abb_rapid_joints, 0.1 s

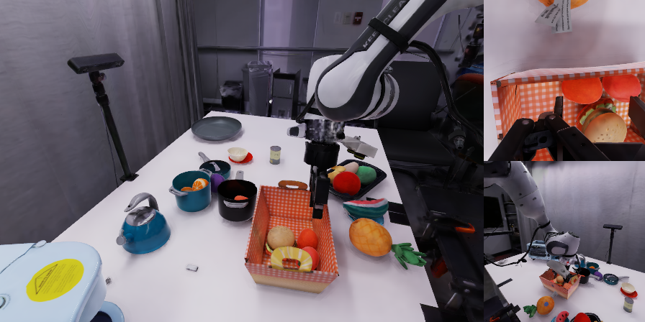R joints -5 22 0 -131 32 143 -40, 499 11 108, -6 32 -95, -14 94 33, 68. Camera 518 512 525, 27 -81 -51, -95 -32 0
MoveAbsJ [-4.5,21.9,0.3,-130.6,32.0,143.4,-40.0], vmax, fine, tool0;
g_MoveTo 68.0;

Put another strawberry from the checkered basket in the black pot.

MoveAbsJ [-5.5,29.6,2.4,-126.9,35.4,147.0,-43.9], vmax, fine, tool0;
g_MoveTo 68.3;
